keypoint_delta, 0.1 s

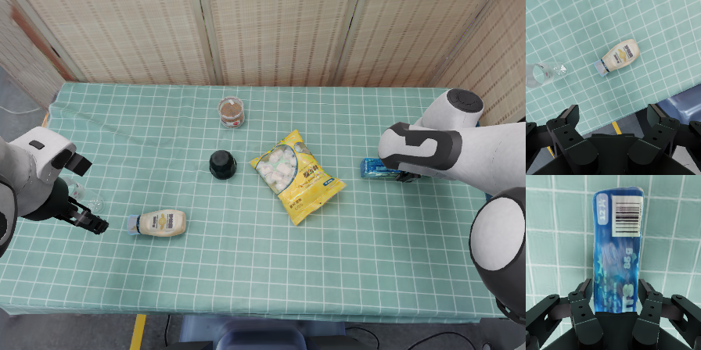R 388 829 364, 0 100 0, 0 0 -100, 57. L -343 559 148, 0 100 0, 89 0 -46, 85. Camera 858, -1 92 38, 100 1 0

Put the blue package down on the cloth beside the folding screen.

R500496499500499515500499485 L500500500504500498496500502
